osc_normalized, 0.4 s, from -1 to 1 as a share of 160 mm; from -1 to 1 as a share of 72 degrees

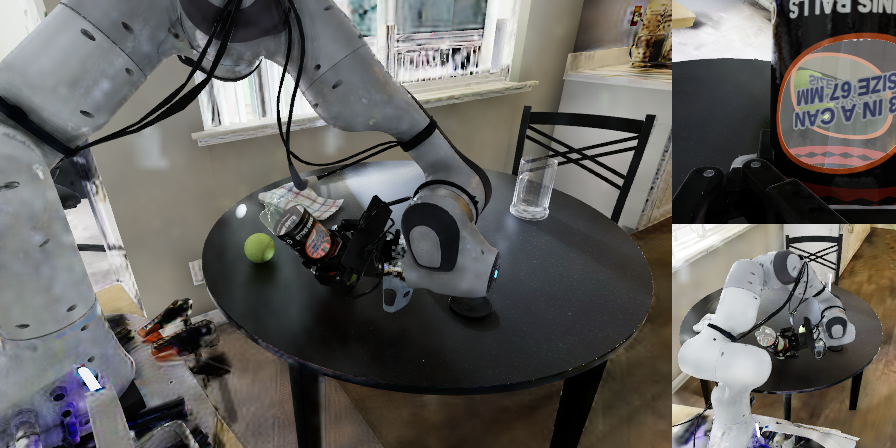R 425 -32 86, -24 96 -18, 83 29 47, 73. Camera 10 -572 490, 59 67 -46, 74 -67 -4

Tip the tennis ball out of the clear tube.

[-0.089, 0.049, 0.126, 0.000, 0.000, 0.000, 0.26]
